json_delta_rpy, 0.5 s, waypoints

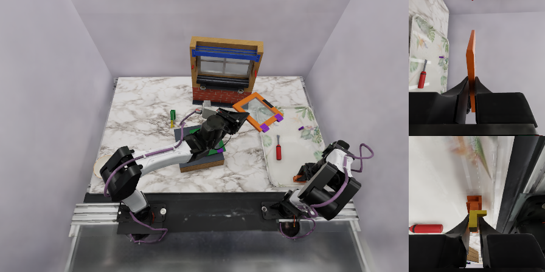R 132 -392 34, -1 1 -100, -100 9 1, 12. L 301 -117 285, 79 -60 -11, 6 -10 99, 10. Camera -167 47 949, 50 -1 -87, -2 -100 0

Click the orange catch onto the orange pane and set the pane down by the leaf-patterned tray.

{"right": {"position": {"x": 1.8, "y": 1.7, "z": 34.9}, "rotation": {"roll": -0.5, "pitch": -0.2, "yaw": 1.1}, "grip": 0.00}, "left": {"position": {"x": -1.1, "y": 5.7, "z": -11.7}, "rotation": {"roll": 1.7, "pitch": -4.8, "yaw": -5.1}, "grip": 0.00}}
